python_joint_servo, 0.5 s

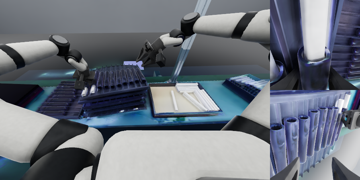R joints 42 160 80 -91 21 -62 -20, 478 31 369, -5 71 -70, -18 68 71, 40. L joints 40 129 60 -99 -6 -68 -67, 465 364 221, 4 24 -97, -13 96 23, 34. Torso joints 685. Base. Camera 62 59 597, 69 0 -72, 0 -100 0
right.servo_j([0.737, 2.786, 1.388, -1.580, 0.359, -1.088, -0.341])
right.gripper.move(0.040)
left.servo_j([0.692, 2.247, 1.039, -1.735, -0.100, -1.185, -1.174])
left.gripper.move(0.034)
torso.move(0.685)
base.move(0.000, 0.000, 0.000)

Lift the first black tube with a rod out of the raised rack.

left.servo_j([0.686, 2.247, 1.030, -1.739, -0.098, -1.177, -1.179])
left.gripper.move(0.017)
base.move(0.000, 0.000, 0.001)
